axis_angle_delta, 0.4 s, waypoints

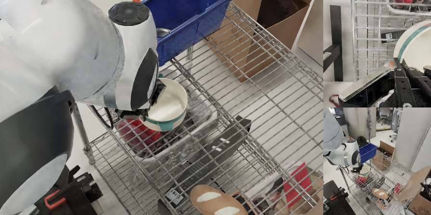R 543 223 48, 4 1 -100, 99 13 4, 3. Camera 301 -232 892, 29 45 -85, 84 -54 0

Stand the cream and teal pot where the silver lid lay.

position: 0.2 0.0 -0.1; rotation: 0.39 -0.33 0.86 0.3; gripper: 0.0
